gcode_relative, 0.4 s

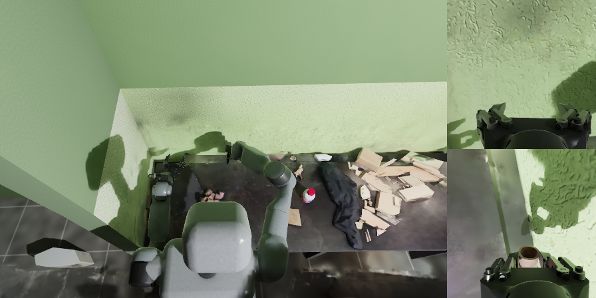R 726 -153 91, 42 1 -91, 90 -17 41, 34. L 653 219 219, 95 -13 -28, -14 -99 -1, 89. Camera -87 -47 1479, 53 -1 -85, -2 -100 1

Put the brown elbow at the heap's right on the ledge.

T1 G91 G1 X31.5 Y-13.5 Z-52.3 A-3.0 B-2.4 C-0.3 S23.0
